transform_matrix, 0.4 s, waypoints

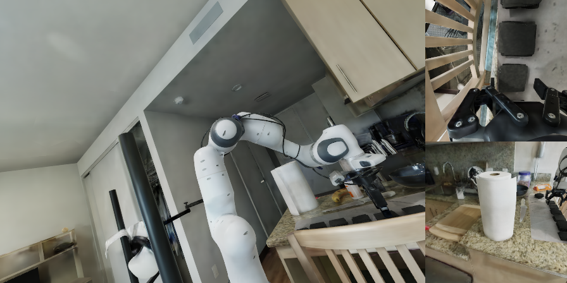R 520 -147 25, 0 0 -100, 80 60 0, 75. Camera -203 -599 346, 41 89 22, 87 -31 -38
matrix: -0.602 0.798 0.000 0.520 0.798 0.602 0.005 -0.147 0.003 0.003 -1.000 0.025; gripper: 0.075

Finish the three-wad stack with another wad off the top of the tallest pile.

matrix: -0.602 0.799 -0.002 0.520 0.799 0.602 0.005 -0.148 0.005 0.002 -1.000 0.077; gripper: 0.073
